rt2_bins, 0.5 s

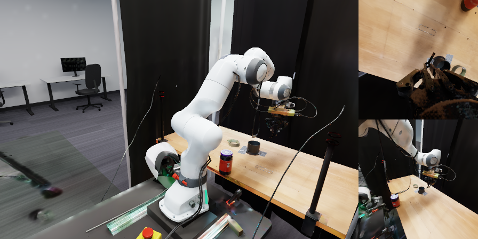R 674 -5 174, -7 0 -100, -43 90 3, 18. Camera -542 -565 696, 60 73 -34, 77 -63 0

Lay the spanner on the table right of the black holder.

0 129 127 84 128 129 128 255
